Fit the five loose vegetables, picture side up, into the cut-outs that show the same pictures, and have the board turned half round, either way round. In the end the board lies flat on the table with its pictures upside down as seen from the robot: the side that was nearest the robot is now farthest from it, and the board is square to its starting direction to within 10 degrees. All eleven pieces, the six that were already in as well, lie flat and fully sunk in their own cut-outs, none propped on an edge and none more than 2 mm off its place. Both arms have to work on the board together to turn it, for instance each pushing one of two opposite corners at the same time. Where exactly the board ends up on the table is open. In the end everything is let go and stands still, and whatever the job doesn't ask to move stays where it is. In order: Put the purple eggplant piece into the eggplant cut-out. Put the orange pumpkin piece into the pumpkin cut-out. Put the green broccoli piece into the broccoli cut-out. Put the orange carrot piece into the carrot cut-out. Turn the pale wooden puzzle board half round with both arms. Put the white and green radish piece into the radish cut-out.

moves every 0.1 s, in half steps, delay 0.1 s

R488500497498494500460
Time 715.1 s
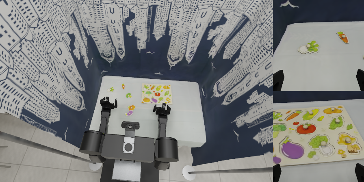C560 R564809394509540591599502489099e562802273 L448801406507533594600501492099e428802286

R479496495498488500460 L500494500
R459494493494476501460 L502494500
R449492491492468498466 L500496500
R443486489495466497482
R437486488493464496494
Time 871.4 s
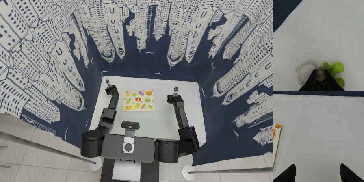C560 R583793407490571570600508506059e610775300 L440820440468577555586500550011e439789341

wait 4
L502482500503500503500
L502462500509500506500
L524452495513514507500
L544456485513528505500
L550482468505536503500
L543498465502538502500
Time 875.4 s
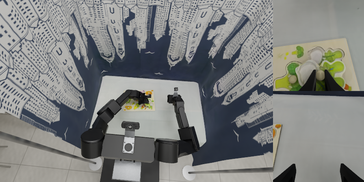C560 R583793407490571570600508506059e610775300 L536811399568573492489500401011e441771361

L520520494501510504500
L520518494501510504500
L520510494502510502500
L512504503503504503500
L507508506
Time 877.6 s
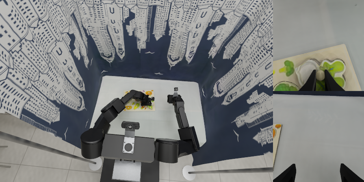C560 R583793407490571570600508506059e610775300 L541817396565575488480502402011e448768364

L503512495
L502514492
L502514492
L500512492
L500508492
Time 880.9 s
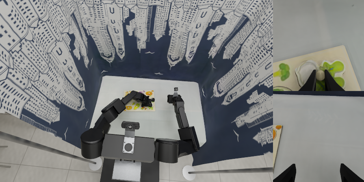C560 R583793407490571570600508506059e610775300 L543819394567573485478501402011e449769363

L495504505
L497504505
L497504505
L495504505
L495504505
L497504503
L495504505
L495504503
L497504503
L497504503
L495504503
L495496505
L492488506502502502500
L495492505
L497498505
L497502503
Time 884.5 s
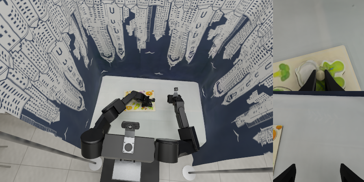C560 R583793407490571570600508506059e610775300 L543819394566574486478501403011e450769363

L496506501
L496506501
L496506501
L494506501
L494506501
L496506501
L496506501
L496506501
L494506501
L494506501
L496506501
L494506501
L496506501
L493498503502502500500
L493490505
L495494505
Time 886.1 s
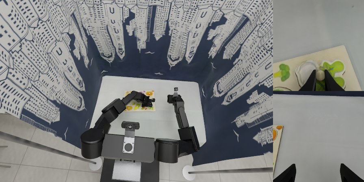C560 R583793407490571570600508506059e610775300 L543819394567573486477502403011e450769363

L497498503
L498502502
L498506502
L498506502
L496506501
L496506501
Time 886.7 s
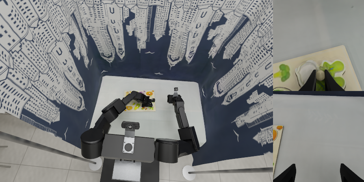C560 R583793407490571570600508506059e610775300 L544819394567573486477502403011e450769363

L496506501
L496506501
L496506501
L496504501
L496506501
L496506501
L496506501
L496506501
L496504501
L496506501
L493498503
L492490506
L495494505
L495498503
L498502502
L498506500
L498506502
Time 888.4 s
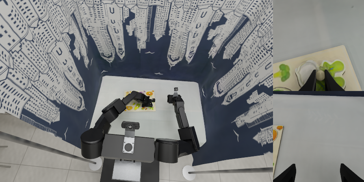C560 R583793407490571570600508506059e610775300 L544819394567573486477502403011e450769363

L496506501
L496506501
L496506501
L496506501
L496506501
L496506501
L496506501
L496506501
L496506501
L496506501
L496506501
L496506501
L493498503
L492490506
L495494505
L495498503
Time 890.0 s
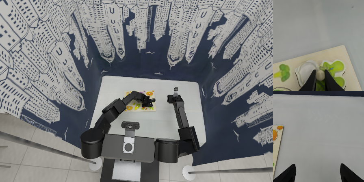C560 R583793407490571570600508506059e610775300 L544819394566573486477502403011e450769363

L498502502
L498506502
L496506501
L496506501
L496506501
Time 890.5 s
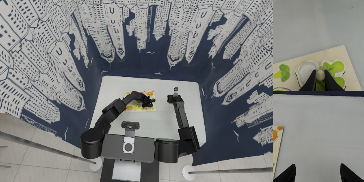C560 R583793407490571570600508506059e610775300 L544819394567573486476502403011e450769363

L496506501
L494506501
L494506501
L496506501
L496506501
L494506501
L494506501
L496506501
L496506501
L494506501
L493498503
L492490506502500502500
L495494505
L497498503
L500500500
L498506500
L496506501
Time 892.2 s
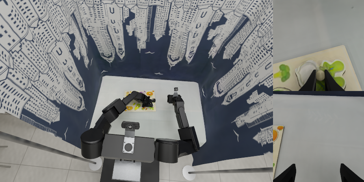C560 R583793407490571570600508506059e610775300 L544819394566573486476503403011e450769363

L494506499
L494506499
L494504499
L494506499
L494504499
L494506499
L494506499
L494506499
L494506499
L494506499
L494506499
L494506499
L493498503
L490490506
L492492506
L497498505
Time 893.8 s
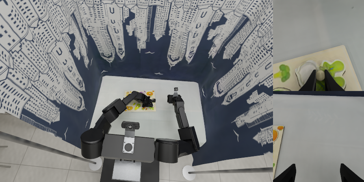C560 R583793407490571570600508506059e610775300 L545819394566574486476503403011e451769363

L500500502
L498506502
L495506503
L493506503
L493506503
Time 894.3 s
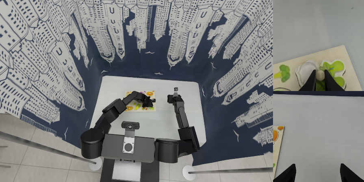C560 R583793407490571570600508506059e610775300 L545819394567573486476503403011e451769363

L493504503
L494506501
L493504503
L493504503
L494504501
L493504503
L496504501
L494504501
L494504501
L494504501
L493496505
L490488506
L492494506
L497498503
L500500502
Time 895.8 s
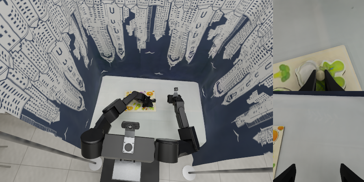C560 R583793407490571570600508506059e610775300 L545819393566574486476502403011e451769363

L500504500
L498504502
L496504501
L494506501
L494506501
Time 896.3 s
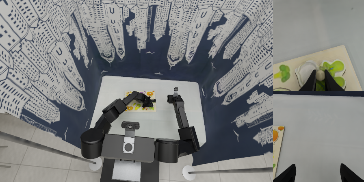C560 R583793407490571570600508506059e610775300 L545819393566573486476503403011e451769363

L494504501
L494506501
L494504501
L496504501
L496504501
L498504500
L496504501
L496504501
L496504499
L498504500
hold
L498504500
L496504499
L493496503502500502500
L492488506
L497492503
L497496503
L500500502
L500504500
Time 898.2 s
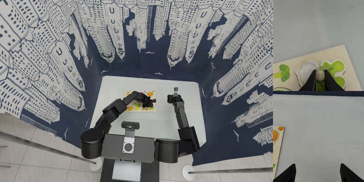C560 R583793407490571570600508506059e610775300 L545819393566574486476503403011e451769363

L500504500
L498504500
L498504500
L496504499
L496504499
L496504499
L498504500
L498504500
L498504500
L496504499
L496504499
L496504499
L496504499
L495496503
L492488506
L494492507
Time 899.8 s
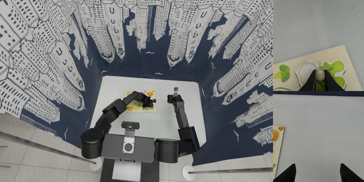C560 R583793407490571570600508506059e610775300 L545819393566574486476503403011e451769363

L497496505
L499502504
L500504502
L498504502
L498504500
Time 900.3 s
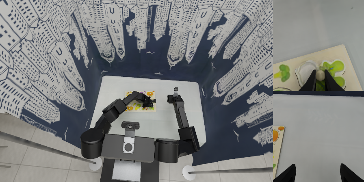C560 R583793407490571570600508506059e610775300 L545819393566574486476504403011e451769363

L498504502
L498504500
L498504502
L496504501
L496504501
L498504502
L498504500
L496504499
L496504499
L498504500
L498504500
L493496505502500500500
L490490510
L492494508
L494498509
L494502507
L495506503
L495506503
L493506503e497492505
L493506503
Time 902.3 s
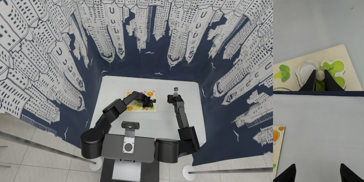C560 R583793407490571570600508506059e610775300 L546819393567573486475504403011e451769363

L489506504
L488506506
L488506506
L488504506
L488504506
L488504506
L488504506
L488504506
L488504506
L488504506
L488494506
L488484506
L488478506
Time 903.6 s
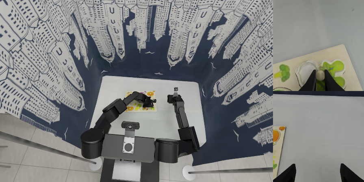C560 R583793407490571570600508506059e610775300 L546819393566574487476504403011e451768363

L490470508
L497468514503500497500
L502468519503500495500
L504468517503500495500
L506464518506500493500
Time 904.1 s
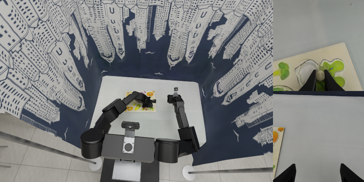C560 R583793407490571570600508506059e610775300 L544820393563577486475502403011e451768363

L509468516506500493500
L511474513504500493500
L510476512503500495500
L512480511503500495500
L512484511503500495500e499484512
L508488510e499484512
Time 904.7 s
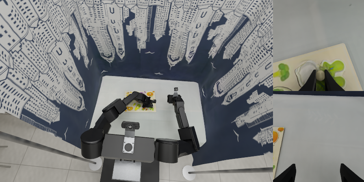C560 R583793407490571570600508506059e610775300 L545820392564576486475503403011e451768363

L502488509
L502484509
L502486509
L502484509
L502484509
L502484509
L502484509
L502486511
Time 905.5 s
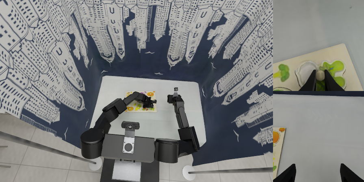C560 R583793407490571570600508506059e610775300 L546820392564576486475504403011e451767364

L502486511
L500488508
L502490509
L502490509
L500490508
L501492506
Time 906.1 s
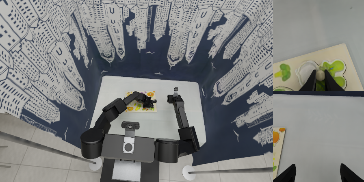C560 R583793407490571570600508506059e610775300 L546819393564575486475504403011e451767364

L501494504
L501496504
L500498502
hold
hold
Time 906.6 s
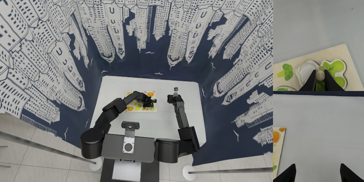C560 R583793407490571570600508506059e610775300 L546818393564575487475505403011e451766365

hold
hold
hold
L501500496
L502502492500504500500
L500502492
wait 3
L500504500
L500506500
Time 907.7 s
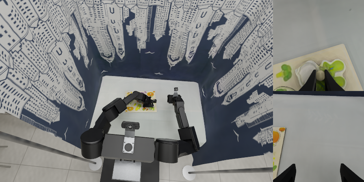C560 R583793407490571570600508506059e610775300 L546818393565575486474504404011e451766365

L500506500
L500504500
hold
hold
hold
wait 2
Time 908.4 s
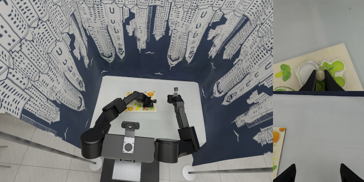C560 R583793407490571570600508506059e610775300 L546819393565575486474505404011e451766365

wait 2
L502504500
L500506500
L500506500
hold
L498504500
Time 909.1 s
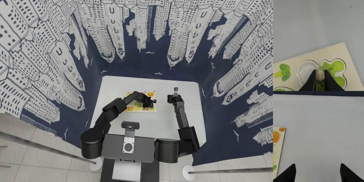C560 R583793407490571570600508506059e610775300 L546819393565575486474505404011e451766365

L498504500
hold
hold
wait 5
L500500498500500500514
L500498498500500500514
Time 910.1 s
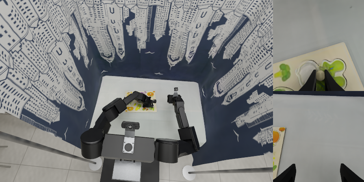C560 R583793407490571570600508506059e610775300 L546820393565575486474505404012e451766365

L500482498499500494540
L501466496496500489538
L491434496497494487525
L473412500497488487506
L456402496498478489500
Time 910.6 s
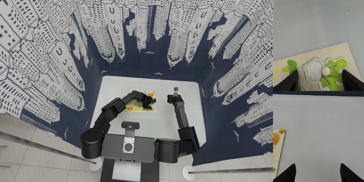C560 R583793407490571570600508506059e610775300 L543815393565574486477502403059e448767364

L443410491500472498500
L445414481500476498500
L451412483500478498500
L464424486503484497500
L475440484503490495500
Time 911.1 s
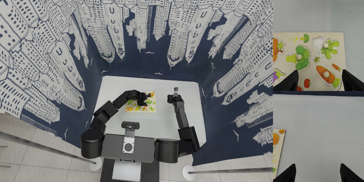C560 R583793407490571570600508506059e610775300 L529798395562578501502500400059e433773358

L487468485499496494500
L497480487499500494500
L498488491
L498486489499502494500
L500486490499502494500
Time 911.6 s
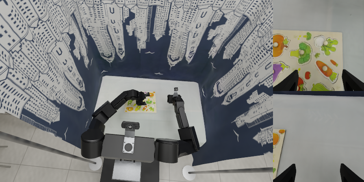C560 R583793407490571570600508506059e610775300 L527794394562578504506500400059e430774357

L498486491499500494500
L497492493
L497496495
hold
hold
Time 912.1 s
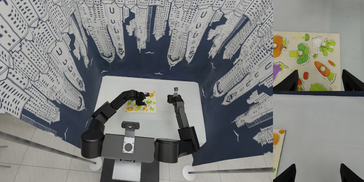C560 R583793407490571570600508506059e610775300 L527793393564577503505500400059e430774356

hold
hold
hold
hold
hold
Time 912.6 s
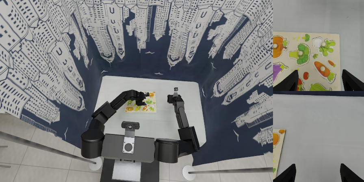C560 R583793407490571570600508506059e610775300 L527793393564577503505500400059e430774356

hold
hold
hold
hold
hold
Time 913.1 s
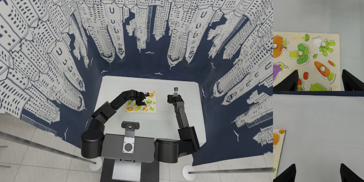C560 R583793407490571570600508506059e610775300 L527793393564577503505500400059e429774356

hold
hold
hold
hold
hold
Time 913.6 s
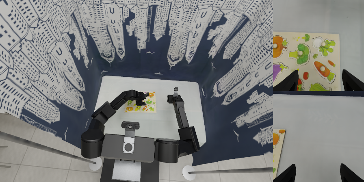C560 R583793407490571570600508506059e610775300 L527793393564577503505500400059e429774356

done
